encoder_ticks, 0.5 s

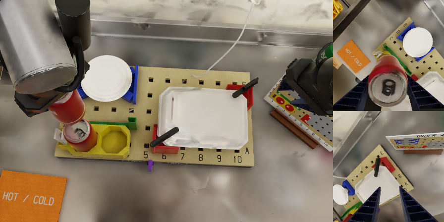R joints -66 -80 37 -107 -90 85 -6, 425 -254 241, 33 11 -94, -59 -76 -29, 39. L joints -114 72 -80 -107 104 96 -21, 374 209 288, 16 20 -97, 75 -66 -2, 65. Camera 149 13 857, 34 -2 -94, 5 -100 3
1294,1138,2470,826,1026,3011,1984,39,753,2871,1136,833,3227,3141,1808,65

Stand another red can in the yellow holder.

1294,1138,2470,826,1026,3011,1984,40,727,2738,1131,779,3233,3108,1606,24
